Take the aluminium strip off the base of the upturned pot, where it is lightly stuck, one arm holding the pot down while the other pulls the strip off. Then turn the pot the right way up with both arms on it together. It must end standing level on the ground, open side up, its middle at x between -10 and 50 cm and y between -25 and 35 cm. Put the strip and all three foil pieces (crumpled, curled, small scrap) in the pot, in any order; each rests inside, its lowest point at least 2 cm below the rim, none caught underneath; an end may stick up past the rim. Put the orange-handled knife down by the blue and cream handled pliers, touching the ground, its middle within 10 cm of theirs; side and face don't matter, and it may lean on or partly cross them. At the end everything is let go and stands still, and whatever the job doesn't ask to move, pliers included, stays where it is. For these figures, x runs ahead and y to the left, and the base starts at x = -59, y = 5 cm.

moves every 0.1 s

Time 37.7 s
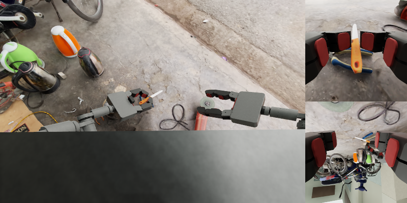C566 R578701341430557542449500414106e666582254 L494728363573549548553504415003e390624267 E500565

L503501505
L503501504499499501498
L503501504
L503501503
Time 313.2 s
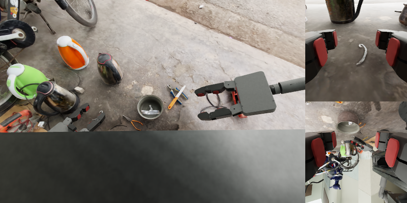C566 R561669324415553500499499400106e669574267 L408721335547533582585507448106e384626220 E500565

L505501494
L505500496e504501500
L504499497
L505500496
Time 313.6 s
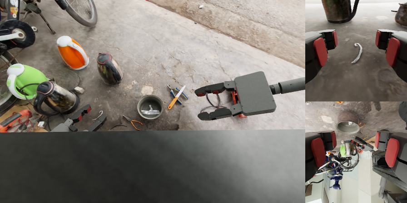C566 R561669324415553500499499400106e669574267 L410721333549533581584506447106e384626220 E500565

L504500497500501500500
L503500497
L503500498
L503500497500501499500
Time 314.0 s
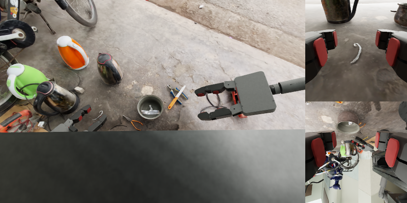C566 R561669324415553500499499400106e669574267 L411721332549533580584506446106e385626219 E500565

L503500497e497500503
L503500498
L502500498
L502500498
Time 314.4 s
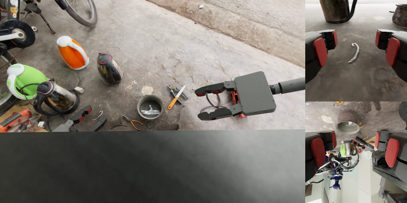C566 R561669324415553500499499400106e669574267 L412721331550533580584505446106e384626219 E500565

L503500497500501500500
L503500497
L503500498
L502500499
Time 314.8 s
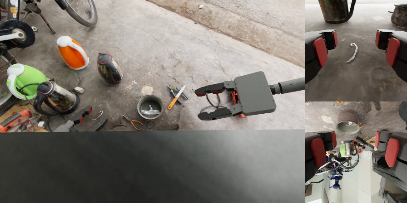C566 R561669324415553500499499400106e669574267 L413721330550533580583505445106e384626219 E500565

hold
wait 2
L500501499500502499487
L499502498500503500487
L498502499500502500515
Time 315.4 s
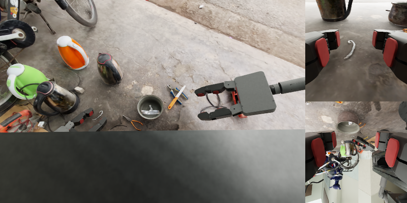C566 R561669324415553500499499400106e669574267 L413722328552534578582504443097e383626220 E500565

L499503498500502500500
L498502498500502500500
L499501499500502500516
L499502499499502500486
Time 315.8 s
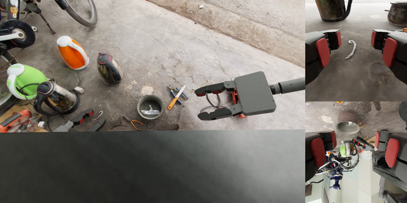C566 R561669324415553500499499400106e669574267 L413722327554534577581505441075e380626223 E500565

L499503498499502500493
L499503497500503500527
L498502498
L498501499500502500513e492499509
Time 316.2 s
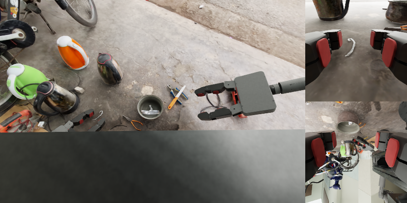C566 R561669324415553500499499400106e669574267 L412723326557534575579505439084e377625227 E500565

L499501499
L499502499500501500493
L499504499
L500503500
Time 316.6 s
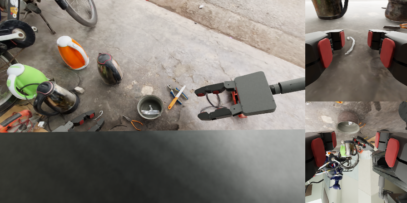C566 R561669324415553500499499400106e669574267 L412725326557534574578504438068e375625230 E500565

Le500501502
L499501500500500500513e500500502
L499502500
L500502500500501500509
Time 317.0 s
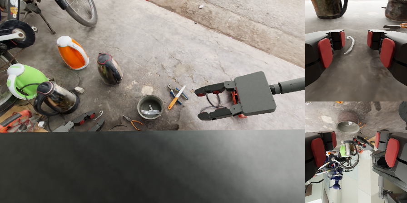C566 R561669324415553500499499400106e669574267 L412725326558535574578504437073e374625232 E500565

L500501501500501500507
L499501501e499500505
L500502500500500500515
L500501500
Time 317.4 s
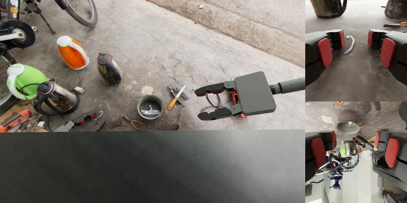C566 R561669324415553500499499400106e669574267 L413726326558535574577505437074e373625235 E500565

L499501500
L499502500500500500517
hold
L499501500500500500509
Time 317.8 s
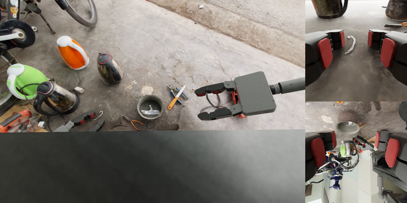C566 R561669324415553500499499400106e669574267 L412726327557535574578505438067e372624237 E500565

L499502500
L499502500500500499508
L500503499
L499503500
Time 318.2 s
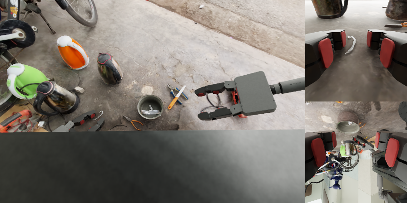C566 R561669324415553500499499400106e669574267 L412726327558534574578505438068e371624239 E500565

L500500500
L500500500
L499500500
L499499499
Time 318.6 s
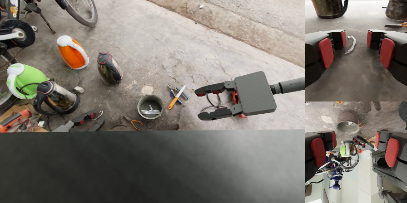C566 R561669324415553500499499400106e669574267 L412726327558534574578505437069e371624239 E500565

L499499498
hold
L499501499500500501508
L498503499e503501494
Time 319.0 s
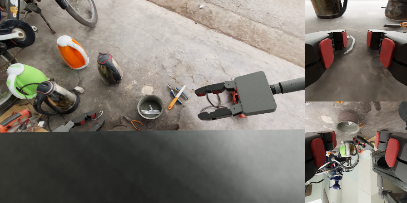C566 R561669324415553500499499400106e669574267 L413726326558534574578505437063e371624239 E500565

L499502499499500500508e502501495
hold
hold
L499501499500500500509
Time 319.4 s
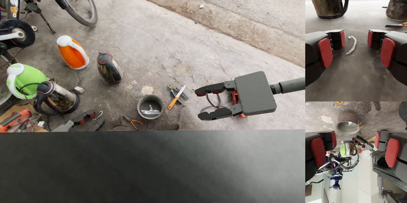C566 R561669324415553500499499400106e669574267 L412726327558534574578505437067e372624237 E500565

hold
L499500500500500500512
hold
L500501499500500500510
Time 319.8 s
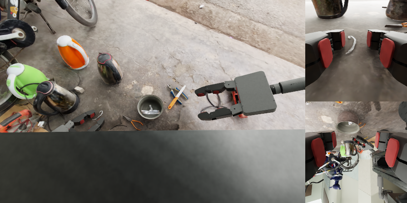C566 R561669324415553500499499400106e669574267 L412726327558534574578505438070e372624237 E500565

hold
hold
L500500500500500500506
hold
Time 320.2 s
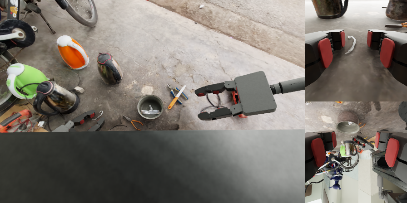C566 R561669324415553500499499400106e669574267 L412726327558534574578505438070e372624237 E500565

hold
hold
L500500500500500500506
L500501500500500500505
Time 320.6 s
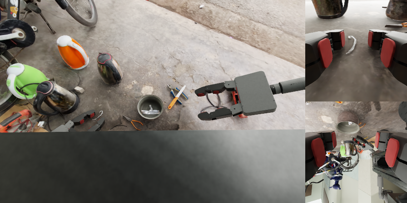C566 R561669324415553500499499400106e669574267 L412726327558534574578505437067e372624237 E500565

hold
L500500500500500500509
hold
hold
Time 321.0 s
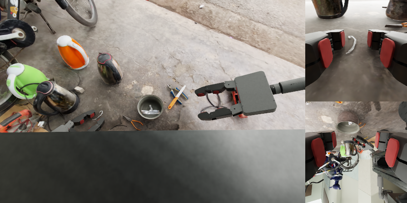C566 R561669324415553500499499400106e669574267 L412726327558534574578505437071e372624237 E500565

hold
hold
hold
hold
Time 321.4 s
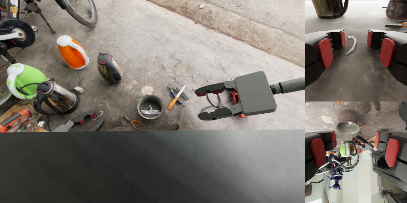C566 R561669324415553500499499400106e669574267 L412726327558534574578505437071e372624237 E500565

Le499499504
Le499499504
hold
hold
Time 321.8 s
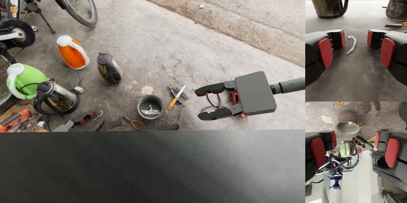C566 R561669324415553500499499400106e669574267 L412726327558534574578505437071e372624237 E500565

hold
L499501502500500500490
L499501503500500500490
L499501503500500500492
L500502502500500500485
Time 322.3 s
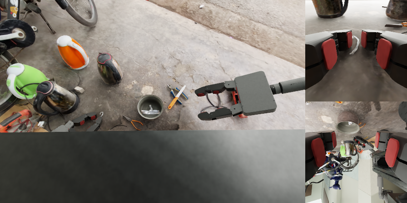C566 R561669324415553500499499400106e669574267 L412726327558535574578504437035e372624237 E500565

L499500502500500500496
L500500500
L500500500500500500525 B500500500
L499502500499500500513
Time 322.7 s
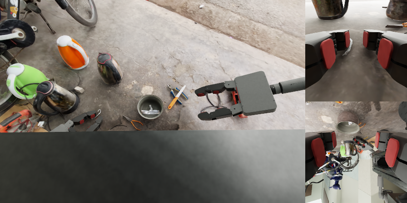C566 R561669324415553500499499400106e669574267 L412725328558534574578506437044e373625236 E500565

L499501501500500500505
L499501500500499500509
Le497499505
L500500500500500500508e496499506
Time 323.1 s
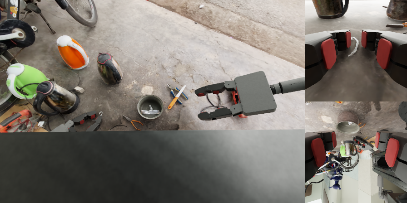C566 R561669324415553500499499400106e669574267 L412726328557535574578505437045e373625236 E500565

L500500500500500500513e496498507
Le495498507
L500500500500500500514e494498507
Le494498507
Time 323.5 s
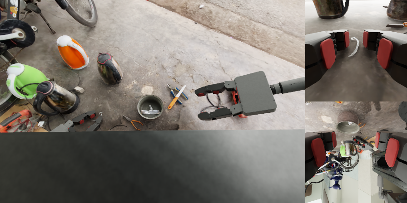C566 R561669324415553500499499400106e669574267 L411725328557535574578505437038e373625236 E500565

Le494498508
L500501500500500500520e494498508
Le493498508
L500500500500500500508e493498507
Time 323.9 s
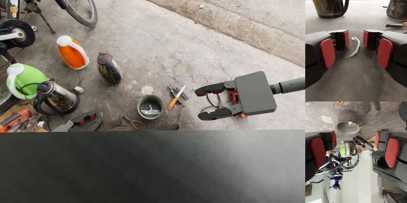C566 R561669324415553500499499400106e669574267 L412726327557535574578505438049e374625236 E500565

Le494498506
Le494498507
L500501500500500500514e493498508
Le493498508
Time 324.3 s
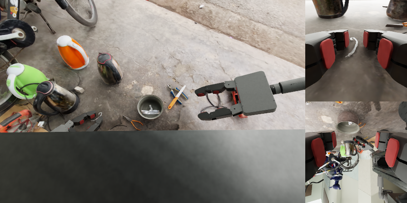C566 R561669324415553500499499400106e669574267 L411726327557535574578505438040e374625236 E500565

Le493498507
L500500499500500500518e494498506
L500501500e494498506
L500501500500500500513e493498507
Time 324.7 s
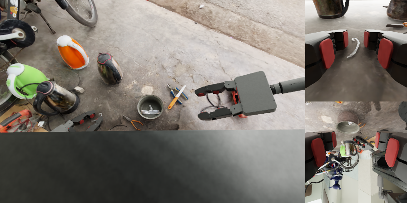C566 R561669324415553500499499400106e669574267 L411726328557535574578505438051e373625236 E500565

Le494498507
Le494498506
L500500500500500500522e494498506
Le495498506
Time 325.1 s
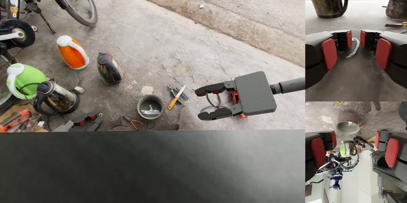C566 R561669324415553500499499400106e669574267 L411726327557535574578505437043e373625236 E500565

L500501500500500500512e494498506
L501501500e493498507
Le495498506
L500501500500500500509e495498506
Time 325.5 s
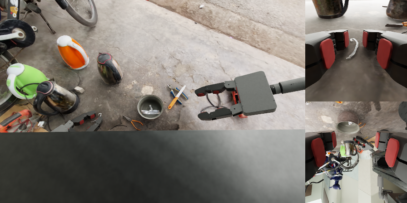C566 R561669324415553500499499400106e669574267 L411726327557535574578505438041e373625236 E500565

Le494498506
L500499501500500500515e494498505
Le495498504
L500501499500500500508e494498507
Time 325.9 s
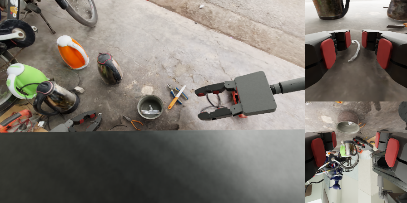C566 R561669324415553500499499400106e669574267 L411725328557534574578505437046e374625235 E500565

L500501499500500500511e493498510
Le493498507
L500500500500500500517e494498505
Le494498507
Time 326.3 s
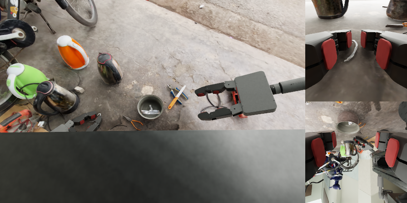C566 R561669324415553500499499400106e669574267 L412726328557535574578505437042e374625236 E500565

L500500500500500500511e494498508
L500500500500500500506e493498508
Le492498508
L500500500500500500523e492497508
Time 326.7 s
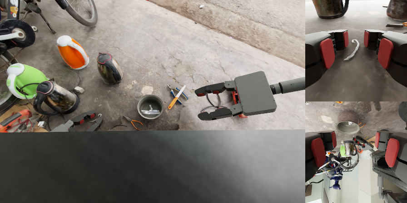C566 R561669324415553500499499400106e669574267 L411726328557535574578506437045e374625235 E500565

Le492497509
L500501500500500500510e492497509
L500501500500500500505e492497510
Le493498509
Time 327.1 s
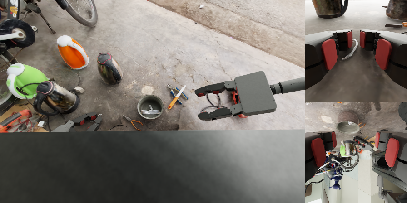C566 R561669324415553500499499400106e669574267 L412726327558535574578505437040e374625235 E500565

L500500500500500500516e493498508
Le493498507
L499501499500500500514
L497501498500500500513
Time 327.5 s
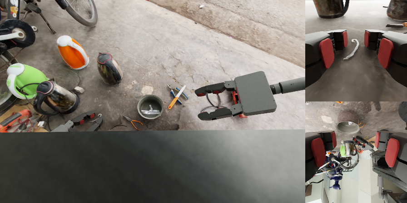C566 R561669324415553500499499400106e669574267 L411726327557535574578505438045e374625236 E500565

L497500497
L497500498500500500520
L497501498499500500495
L497502498499500500507
